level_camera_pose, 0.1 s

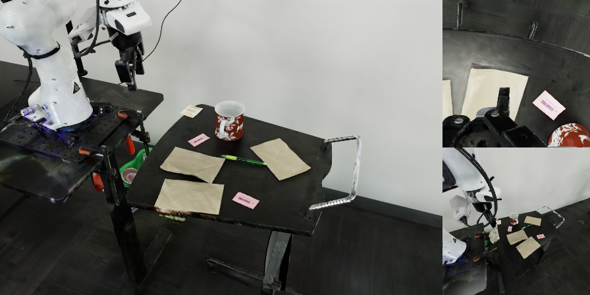R -220 461 854, 4 99 13, 10 -13 99, 68. Camera 705, 0 63 78, 100 0 0
R445615463504599513510487599068

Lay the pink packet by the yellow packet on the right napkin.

R461630470511598515472488595062
